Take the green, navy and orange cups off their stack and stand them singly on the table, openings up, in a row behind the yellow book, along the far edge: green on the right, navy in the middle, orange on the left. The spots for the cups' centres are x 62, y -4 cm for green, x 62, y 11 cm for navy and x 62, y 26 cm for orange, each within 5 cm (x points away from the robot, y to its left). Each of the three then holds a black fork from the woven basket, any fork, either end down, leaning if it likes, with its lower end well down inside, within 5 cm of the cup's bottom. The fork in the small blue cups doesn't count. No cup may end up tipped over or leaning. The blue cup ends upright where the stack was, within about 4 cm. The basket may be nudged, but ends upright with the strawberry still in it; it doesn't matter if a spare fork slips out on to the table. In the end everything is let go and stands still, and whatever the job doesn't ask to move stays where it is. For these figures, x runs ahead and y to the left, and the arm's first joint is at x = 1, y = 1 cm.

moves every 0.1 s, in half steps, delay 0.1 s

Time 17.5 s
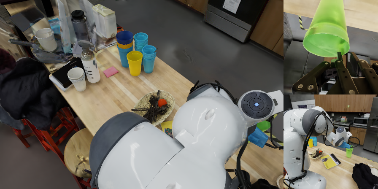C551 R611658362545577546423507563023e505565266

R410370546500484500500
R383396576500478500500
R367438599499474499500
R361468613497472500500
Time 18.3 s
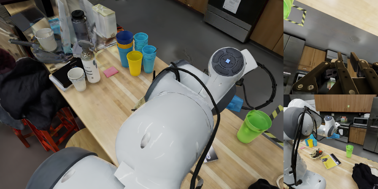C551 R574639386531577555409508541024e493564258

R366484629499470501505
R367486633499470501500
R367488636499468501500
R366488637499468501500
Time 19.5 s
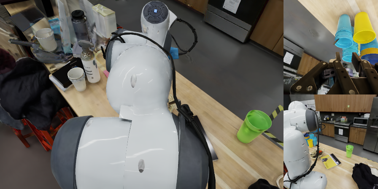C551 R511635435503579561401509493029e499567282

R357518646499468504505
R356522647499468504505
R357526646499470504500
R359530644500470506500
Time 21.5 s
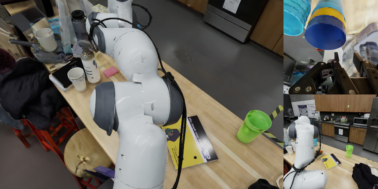C551 R468643473482580557408507461035e500592319

R501498496
R501500496
R501500496
R501500496
R501500496
R501500496
R501500496
R501500496
R501500496
R501500496
R501500496
R501500496
R501500496
R499518499
R497536503
R497552506
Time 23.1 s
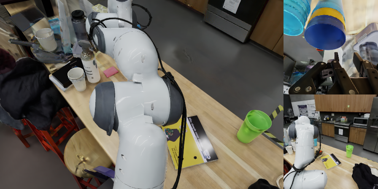C551 R468644472482581556408506461035e500592320

R499558510
R502552516
R504544518507504501500
R504532518507504501500
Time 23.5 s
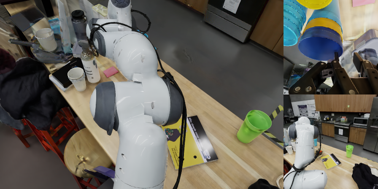C551 R467652471482581555409506460035e500592320

R504524518507504501500
R503516517506504503500
R503512517506504503500
R503508517506504503500
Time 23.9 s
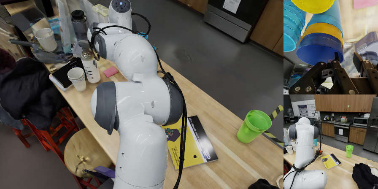C551 R467654471482581555409507460035e500593320

R503506517506504503500
R503506517506504503500
R503506517506504503500
R502506516504504501466
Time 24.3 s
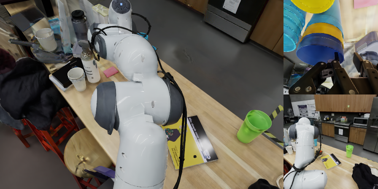C551 R468655472482580556408507461035e500593321

R500506511501502501466
R499502507501502501469
R497498506500500500479
R497496506500500500489
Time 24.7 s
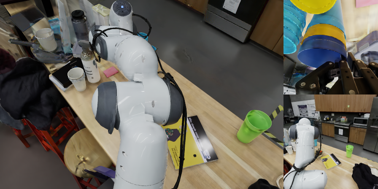C551 R468656473482580557408506462005e500594321

R497498503500500500495
R499484504
R500470503497500497500
R501454501
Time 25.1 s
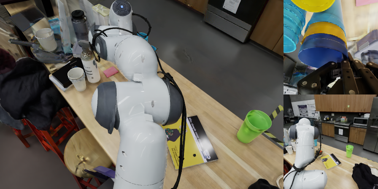C551 R468654474482579558408507462005e500594321

R501446499493500496496
R501426496494500497496
R504412493494500497496
R506394491
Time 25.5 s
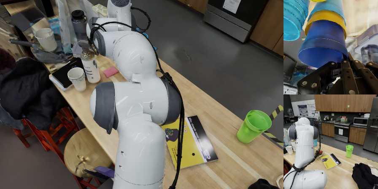C551 R467645475483580557408507462005e499594321

R506384489
R503382489
R500386489
R500412489
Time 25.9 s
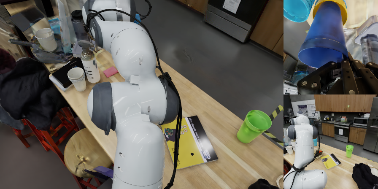C551 R468628474483580557408508462005e498593321

R500436492
R500468494
R501488499
hold
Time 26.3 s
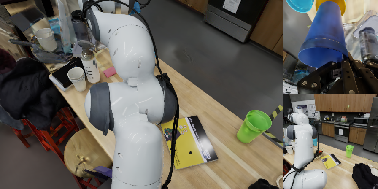C551 R468619473483581557408508462005e496593321

R503506500
R501506499
R503502497
hold
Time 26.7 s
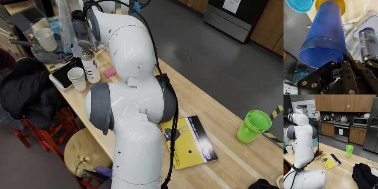C551 R468620474483581556408507462005e496594322

hold
hold
hold
hold
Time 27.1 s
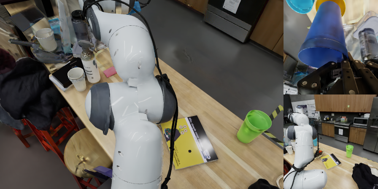C551 R468620474483581556408507462005e496595322

hold
hold
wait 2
R511500486500502500496
R525498471500506500496
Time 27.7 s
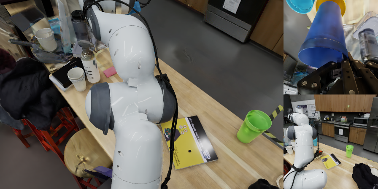C551 R468620474483581556408507462005e497594321

R553498443501512501496
R575494414501520501496
R602498379500528503496
R617502349497532503496
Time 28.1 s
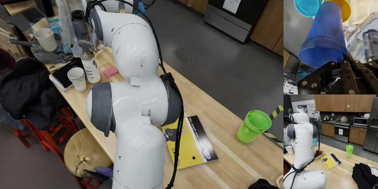C551 R477618470487580558406508467005e499587314

R631512332497536503496
R640524323497538503496
R644536322499538501496
R645544326500538503496
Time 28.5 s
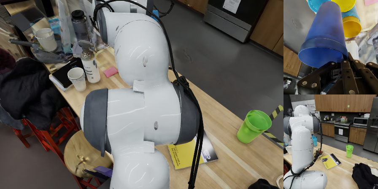C551 R496618452495581559402508481005e501574297

R644552333500538503496
R644556341500538503496
R641560350501536501496
R641562358503536503496
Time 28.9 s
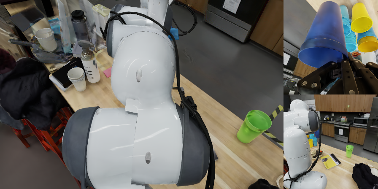C551 R519624434506581558400508498005e500567281

R639564364504534501496
R639564367506534503496
R639562370506532503496
R637560371504532501496
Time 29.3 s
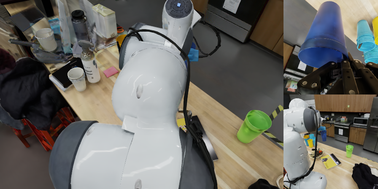C551 R542632419515581557401508515005e499565272

R636560373504532501496
R636558375504530501496
R633562378506530500496
R630564381506530500496
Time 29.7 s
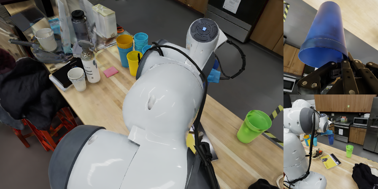C551 R565641403523581554405508529005e500564268

R609586394506526500496
R588606410504524501496
R554612436504516501496
R529612459504512501496
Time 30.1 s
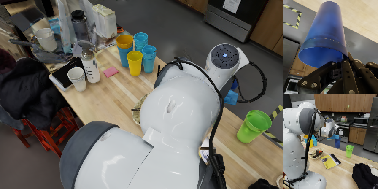C551 R581653391529581551409508540005e502565269

R512592476504506501496
R503572483503504500496
R498550484
R498534484504504499496
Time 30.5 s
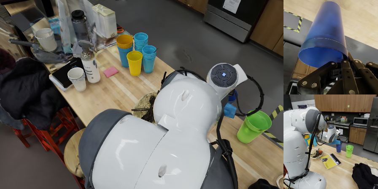C551 R583665390529581551409507541005e506566274

R498524482504504499496
R498518482504504499496
R498516479504504499496
R498514479504506499496
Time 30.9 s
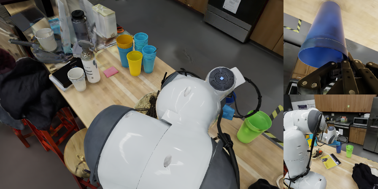C551 R583668390529581551409507541005e507566276

R498510479503506500496
R498508479
R498506479
R498506479
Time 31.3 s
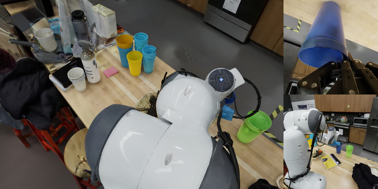C551 R583669390530581551409507541005e507566277

R497506480
R496502484
R494502486
R494502489
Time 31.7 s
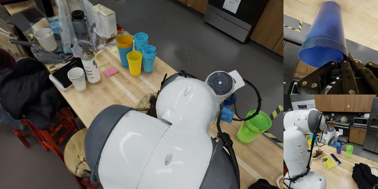C551 R584669389531580552410507543005e507566276

R494502492
R496502496
R496502499
hold
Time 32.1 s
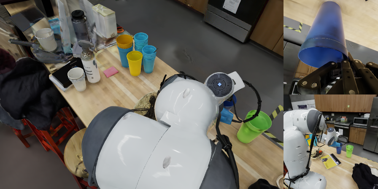C551 R583669387531580552410507544005e506566275

hold
hold
hold
hold
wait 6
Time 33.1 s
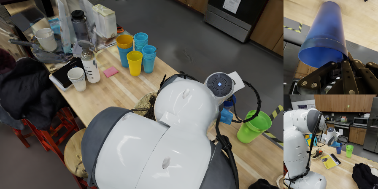C551 R583669387531580552410507544005e506566275

hold
R501502501500498500519
R501502501500498500519
R503500503500498500517
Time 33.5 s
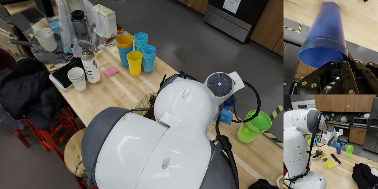C551 R582670387530581551410505544016e506566275

R507494504501498496508
R510474501
R508456500
R507418499
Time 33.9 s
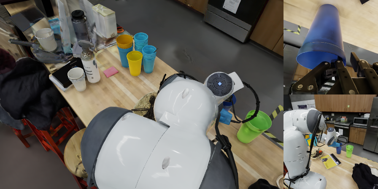C551 R582669388530581551410506543024e505566274

R504388493
R483356500501498499500
R462338510501494499500
R421362540501486499500
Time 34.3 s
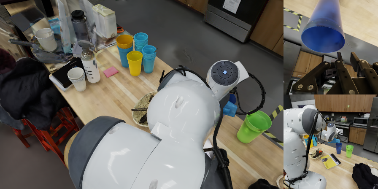C551 R580653389528580553409506540024e502564268

R389394568500480497500
R368438592500476497500
R360466606499474499500
R363480612499472499505
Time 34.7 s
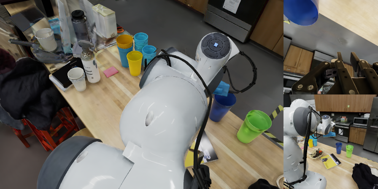C551 R561639400521580557404506528024e497564264

R368484617499472499505
R373484622499472499506
R374484626499472499500
R373488627499472499500
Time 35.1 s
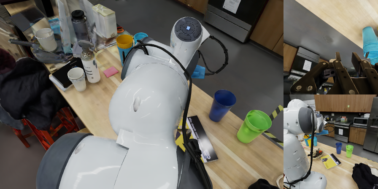C551 R538637416512580559401506512031e497565270

R373492630500472497500
R371500632500472497500
R370506633499472499500
R370512633500472500500
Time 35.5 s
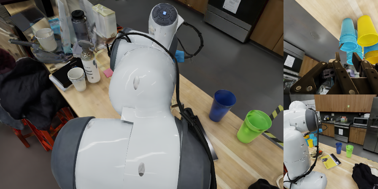C551 R516636432502580560400507495031e499567280

R370518636500474500500
R370526636501474501500
R370532636501474501500
R371540634501474501500
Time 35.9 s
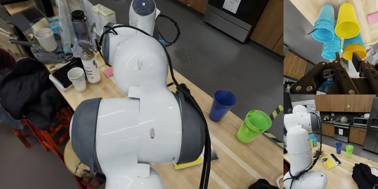C551 R493640448493580559402507479031e501573295

R374544634501474501500
R391542623503478500500
R405538614503480500500
R436528591503486500500
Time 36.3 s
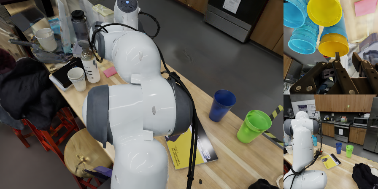C551 R474648463484581557406506466031e500583310

R458516574503490500500
R482504553503494500500
R498494537
R506490525
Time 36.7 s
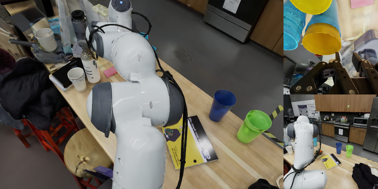C551 R467651469481581556408505462031e499590318

R509490520
R507492515
R506494514
R506498511
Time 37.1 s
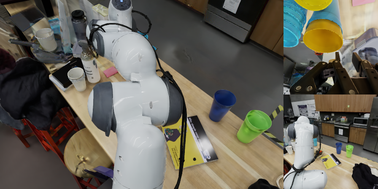C551 R468650471481580557408506461031e499591319

R506500508
R506500506
R504500501
hold
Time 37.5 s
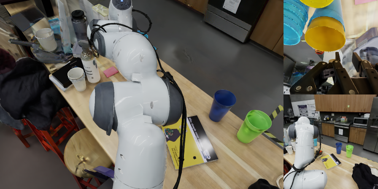C551 R468650472482580557408507461031e500592320

hold
hold
hold
hold
hold
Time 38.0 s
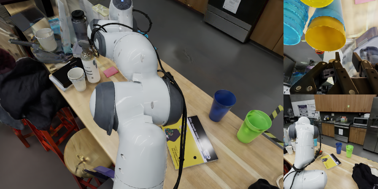C551 R468650472481580557408506461031e500592320

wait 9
R499518504
R496534510
R494552514
R493562518
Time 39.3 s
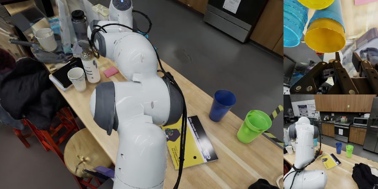C551 R468653472482581556408506461031e500593320

R493556518
R495546520
R496532518507500499500
R496522516507500499500
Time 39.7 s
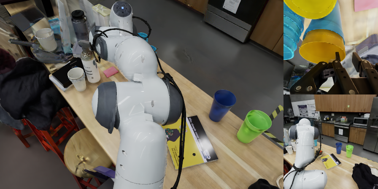C551 R468660472481581555408505461031e500595322

R497514514507500499500
R499510513506502500500
R499506513506502500500
R499506513506502500500
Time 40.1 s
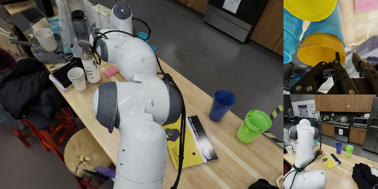C551 R468662473482581555408506461031e500596323

R499506513506502500500
R499506513506502500500
R497506511506500500470
R497506509503500500470
R499504504503500500473
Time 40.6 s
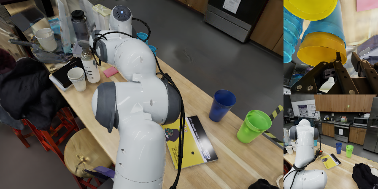C551 R467662474482580557408507461018e499596323

R501500501500500500483
R501498501500500500493
R500498500500500500495
R501484499497500500495
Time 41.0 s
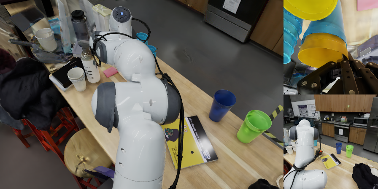C551 R467663474482580558408507462005e499596323

R501470499496500499495
R503452497
R501440496493500499495
R501418493493500499495
R500402492
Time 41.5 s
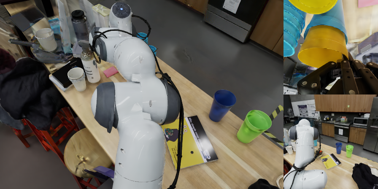C551 R468656475483580557408508462005e499596323

R498386490
R496378490
R496380490
R494384492
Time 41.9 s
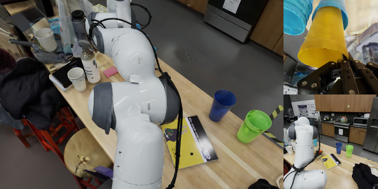C551 R469640475484581557408509462005e498594321

R494410492
R493432493
R493462493
R493482496
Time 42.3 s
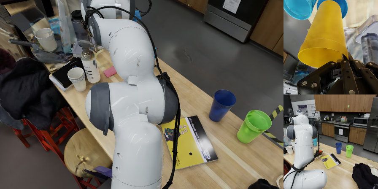C551 R469628474485581557408509462005e497593321

R493494496
R494498497
R494498497
R494498497
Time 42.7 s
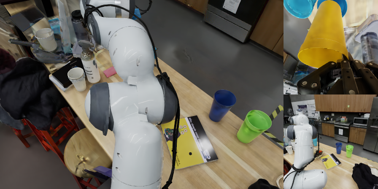C551 R469627474485581556408509462005e497593321

R493498499
R494498500
R494498500
hold
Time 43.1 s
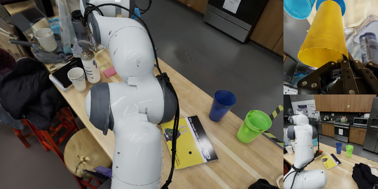C551 R468627474483582555408507462005e497594321

hold
hold
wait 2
R515498484501502499496
R529494470501506499496
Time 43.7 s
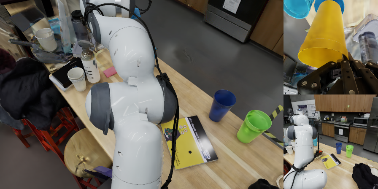C551 R468627474483582555408506462005e497593321

R557488439501512499496
R580480410501518499496
R608480376501526499496
R627484347500532497496
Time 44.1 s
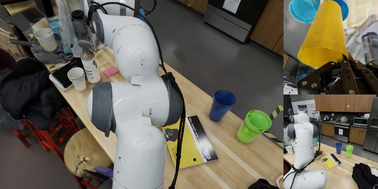C551 R477624469485581557406505467005e500586313

R644498333501536496496
R652514327500540494496
R659534331500540494496
R664546336501540496496
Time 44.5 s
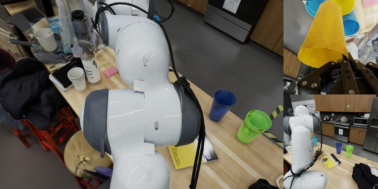C551 R497622452494581558402506482005e502574296

R665560348503540497496
R665568360503538497496
R664574370503536497496
R660578379504534499496
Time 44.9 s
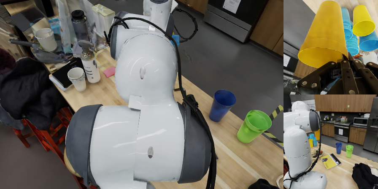C551 R522631435505581558400506500005e501568283

R657580385504532499496
R654580391506530497496
R636594401504526496496
R619610410504524496496
